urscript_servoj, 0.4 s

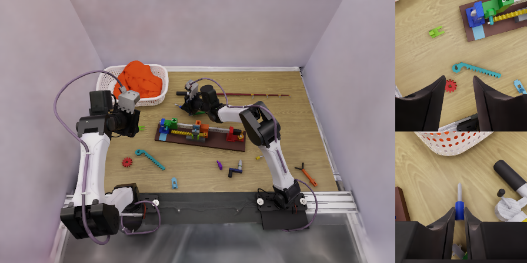R joints 35 137 89 26 -22 -1, 472 107 41, 49 80 -34, 82 -55 -12, 12. L joints 6 60 63 -57 19 23, 249 291 213, 60 -26 -76, -40 -92 0, 41. Camera -183 49 938, 49 -1 -87, -1 -100 1
servoj([0.6157, 2.3871, 1.5509, 0.4574, -0.3798, -0.0233]) # right
rq_move(218) # right
servoj([0.1020, 1.0420, 1.1074, -0.9887, 0.3289, 0.3978]) # left
rq_move(133) # left

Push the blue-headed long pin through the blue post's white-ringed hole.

servoj([0.6304, 2.3332, 1.5947, 0.3663, -0.3381, -0.0314]) # right
rq_move(255) # right
rq_move(131) # left
